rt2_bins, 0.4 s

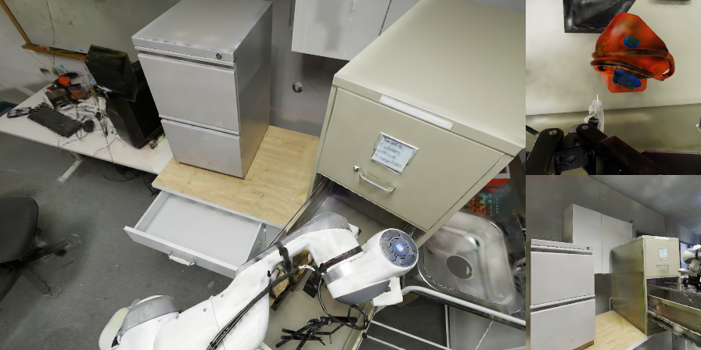R 456 -489 322, 21 -2 -98, 95 -24 21, 82. Camera 96 -345 1110, 58 25 -77, 40 -92 0

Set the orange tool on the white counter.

0 128 127 92 134 152 129 2
